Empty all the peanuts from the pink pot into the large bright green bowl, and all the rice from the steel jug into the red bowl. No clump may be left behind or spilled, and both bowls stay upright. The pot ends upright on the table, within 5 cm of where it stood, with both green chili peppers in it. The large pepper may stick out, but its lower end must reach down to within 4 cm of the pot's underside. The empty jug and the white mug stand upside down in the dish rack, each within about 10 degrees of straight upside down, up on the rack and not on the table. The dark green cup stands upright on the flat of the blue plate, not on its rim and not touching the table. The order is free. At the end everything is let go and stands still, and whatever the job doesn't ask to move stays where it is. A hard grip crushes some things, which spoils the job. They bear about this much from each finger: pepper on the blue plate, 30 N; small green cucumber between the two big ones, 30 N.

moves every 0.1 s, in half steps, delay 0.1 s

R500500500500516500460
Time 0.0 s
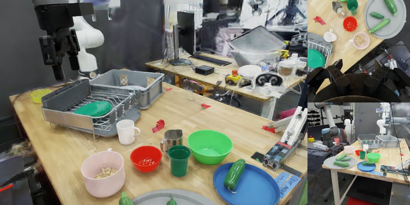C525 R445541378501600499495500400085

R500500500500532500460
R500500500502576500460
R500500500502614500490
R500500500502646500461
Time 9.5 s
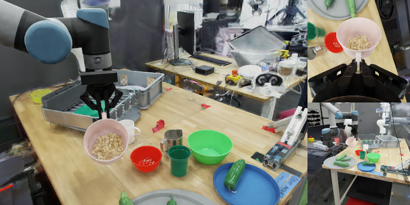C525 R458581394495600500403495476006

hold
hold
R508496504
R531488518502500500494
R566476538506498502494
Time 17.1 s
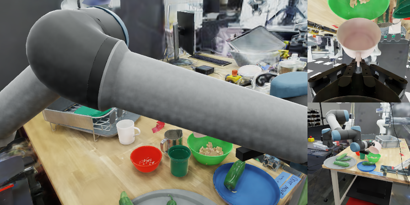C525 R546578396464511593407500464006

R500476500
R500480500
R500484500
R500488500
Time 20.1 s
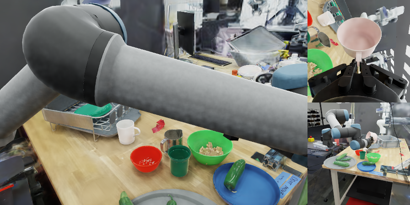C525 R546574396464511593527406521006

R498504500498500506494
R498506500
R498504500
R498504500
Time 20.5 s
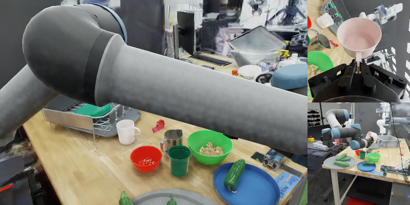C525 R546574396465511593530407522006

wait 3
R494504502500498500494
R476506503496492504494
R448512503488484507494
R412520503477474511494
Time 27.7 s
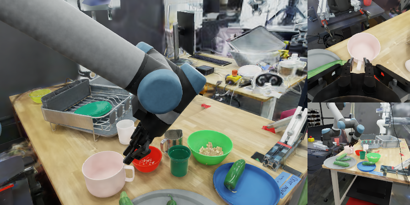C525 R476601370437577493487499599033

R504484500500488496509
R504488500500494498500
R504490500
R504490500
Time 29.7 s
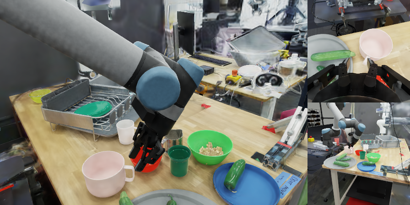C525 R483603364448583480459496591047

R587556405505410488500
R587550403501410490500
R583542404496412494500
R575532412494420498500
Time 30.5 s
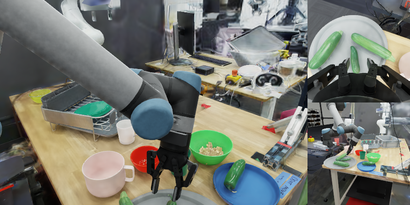C525 R502611344477586455411500545047

R511510481496484502500
R503508488498492502500
R498508492
R496508494
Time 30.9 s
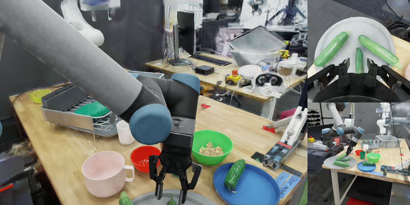C525 R505611341481585451407500537047

R496508496
R496508496
R498506498
R498504500
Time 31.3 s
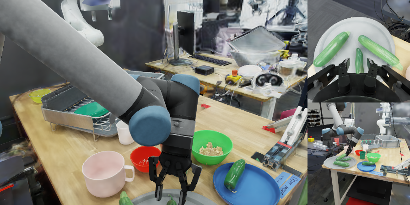C525 R505612340481585451407500536047

hold
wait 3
R500510500500498500500
R498520500500496500500
R498532500
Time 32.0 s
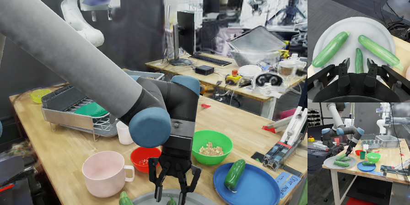C525 R504613340481585451407500536047

R498540500500494500500
R498544500
R498546500
R498546502
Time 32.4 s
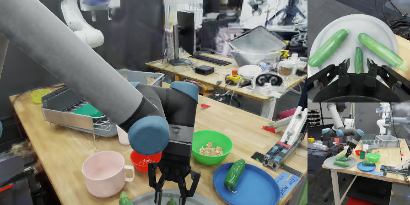C525 R504617340481585450406500535047

R500544502
R500534502
R500532502
R500532502
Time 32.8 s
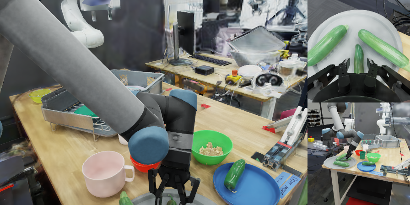C525 R504622340482585450406500534047

R500524502
R500522502
R500520502
R500514502
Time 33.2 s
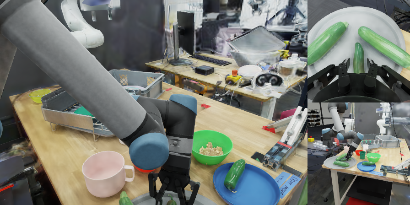C525 R504626340482585450406500534047

R500512502
R500506502
hold
R500502502500498500480
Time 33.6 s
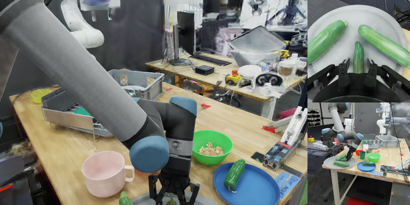C525 R504627340482585450406500534047

R500500502500498500480
R500500502500500500480
hold
R500500500500500500490
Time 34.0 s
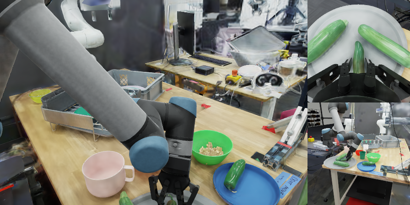C525 R504627340482585450406500534032

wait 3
R500496500
R500492500
R500482500
R500472500
R502462500
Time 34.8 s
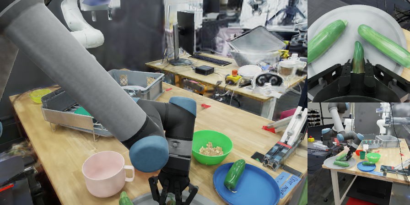C525 R504627340482585450406499534026

R502456500
R504458500
R504460500
R506470500
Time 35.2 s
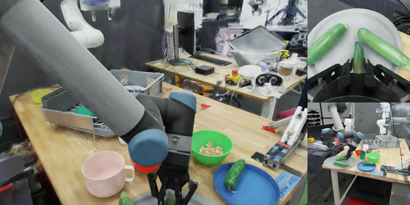C525 R503623340481585450406499534029

R506478500
R506484500
R506488500
R506490500
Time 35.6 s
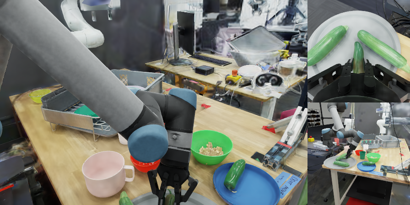C525 R503621340481585450406499534026

R504492500
R504494500
R502496500
hold
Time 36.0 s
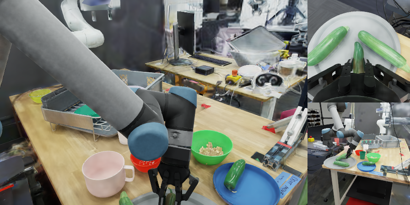C525 R504620340482585450406500534026

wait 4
R492496504504500500500
R473480517514496503500
R442458537530490506500
R407432561548482507500
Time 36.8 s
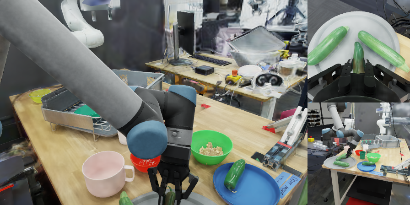C525 R503619341482586452406499533026

R371412587564474505500
R342398610576466504500
R321392627584460499500
R310394638589454493500
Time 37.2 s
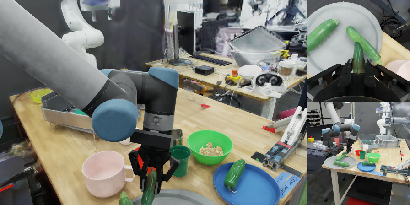C525 R490609350484595472403490523026

R312402640587452489500
R325416633581454484500
R352434616567460482500
R387454588551470485500
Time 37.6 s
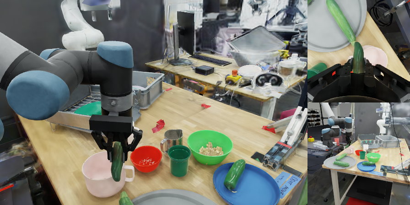C525 R468596367490599505401490500026

R425472558533480490500
R454486534518488493500
R475496517510494497500
R488500507
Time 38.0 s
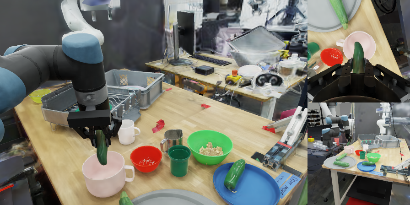C525 R458592375494598520401496489026

R492502502
R496502500
hold
hold
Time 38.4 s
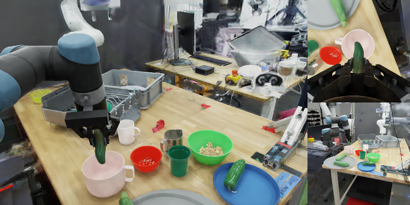C525 R456591376494597522401497488026

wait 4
R502512500
R500524500
R500534500
R500542500
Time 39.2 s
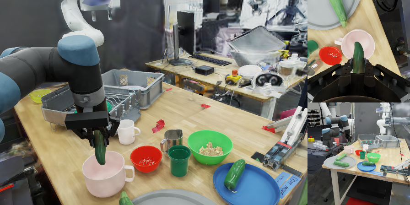C525 R456593376494597522401497488026

R500546500
R498548500
R498548500
R498550500
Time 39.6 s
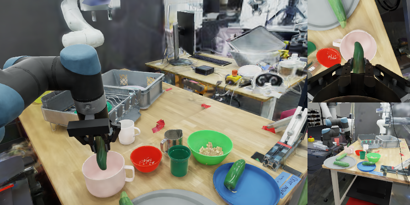C525 R457598376495597522401497488026

R498550500
R498550500
R498550502
R498550502
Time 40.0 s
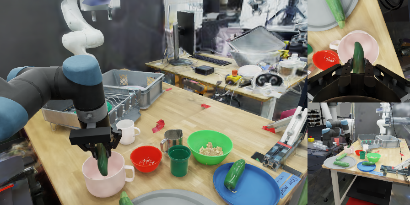C525 R456603376495597522401497488026

R498550502
R498550502
R498548502
R498548502
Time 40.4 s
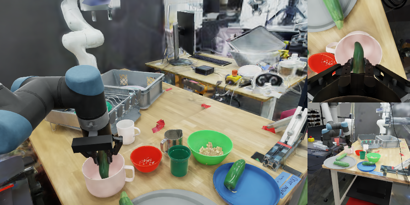C525 R457609376495597522401497488026

R498544502
R498540500
R498534500
R498530500
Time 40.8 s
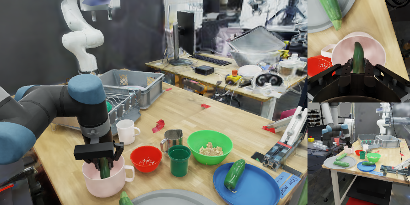C525 R457614376495597522401497488026

R498524502
R498518502
R498512500
R496508500
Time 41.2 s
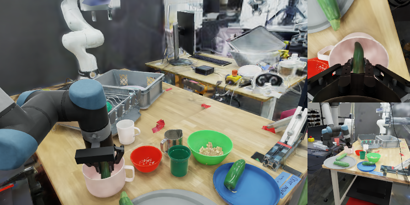C525 R457617376495597522401497488026

R496506500500500502511
R498504500500500502511
R498502500500500502511
R498502500500500500511
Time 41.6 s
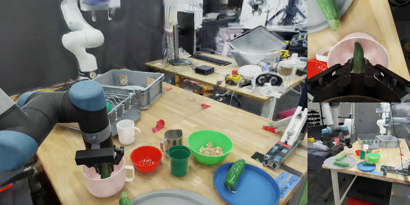C525 R456618376494597522401497488030

R500496500
R500494500
R500482500
R500472500
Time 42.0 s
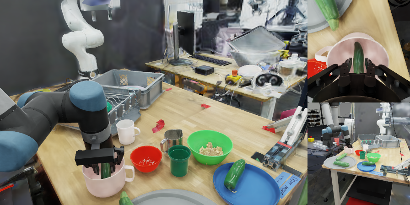C525 R456618376494597522401497488037

R502464500
R504456500
R504452500
R504450500
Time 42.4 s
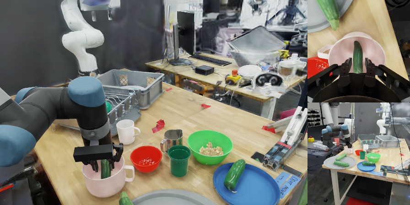C525 R456615376494597522401496488037

R504448500500498498500
R504446500
R504446500498486494500
R504446500497476490500
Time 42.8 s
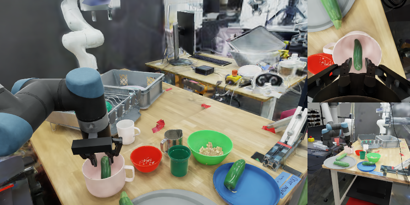C525 R456609376494597522401496487037

R504448500495462484500
R504448500495454478500
R504454500495456480517
R504460500497460480517
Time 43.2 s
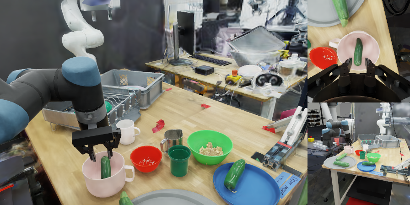C525 R456603376496598520403501475037

R504472500497472486517
R504480500499482490517
R504488500498490494506
R502492500500494496500
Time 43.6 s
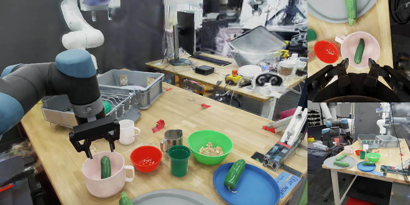C525 R456600376500598518408507462054

R502494502
R502494502
R502496502
R502496502
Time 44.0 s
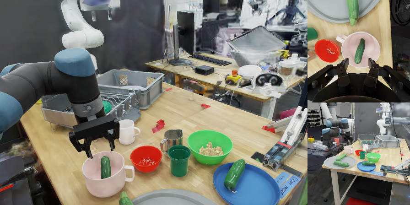C525 R456600376500598518408508460054

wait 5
R502500500
R508500500500496500500
R518498501500490498500
R532498502502484494500
R546496502502476492500
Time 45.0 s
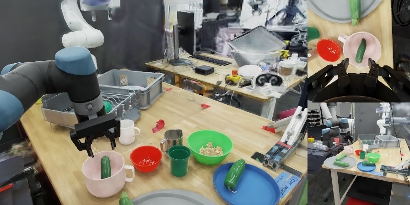C525 R457599376501598519409509459054

R562494503505468488500
R576492504505460486500
R590492505505452482500
R604492506505446478500
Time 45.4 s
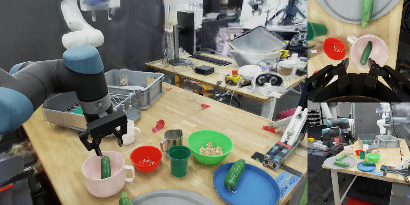C525 R464598377503598521416513448054

R614494504505440476500
R624496503504436472500
R632498501504432470500
R638500499504428468500
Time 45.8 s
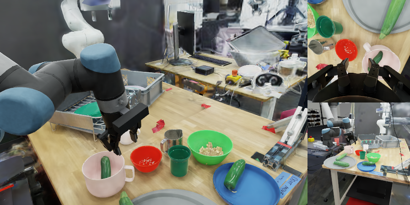C525 R477597378507597524432522430054

R644504498502426466500
R648508496500424464500
R653512494500422462500
R653516490498420460500
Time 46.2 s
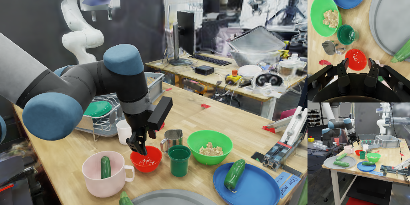C525 R494597378512595528460530413054

R653520488496420460500
R651524486494420458500
R649528484492420458500
R645532482492422456500
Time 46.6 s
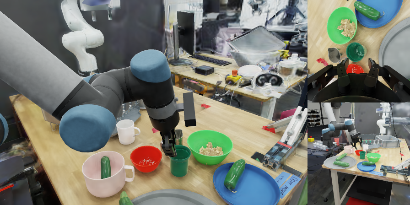C525 R512599377518593532496533406054

R641534482490424457500
R635538479490426457500
R627540479490430457500
R619540478488434459500
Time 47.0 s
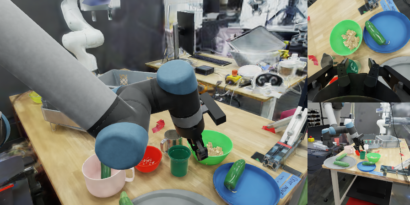C525 R529602376524590536532527409054

R609542478488438461500
R601540477488442463500
R591540479488448465500
R579538478490454469500
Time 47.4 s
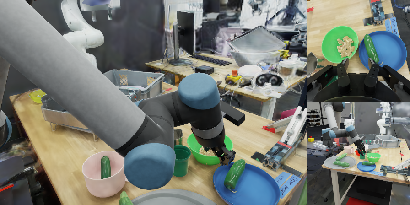C525 R543606374529588539559516421054

R569534480491460473500
R557530483491466477500
R545526484493474482500
R531520488495480486500
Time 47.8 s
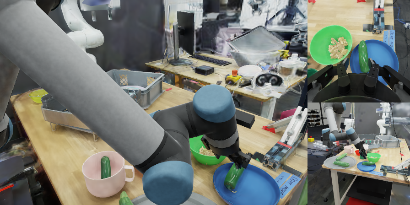C525 R551610372532586541573505432054

R521514491496488492500
R510510493498494496500
R506508494
R502506494
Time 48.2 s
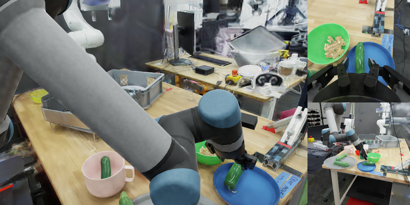C525 R554611371533585541578501437054

R502506496
R500506496
R500504496
hold
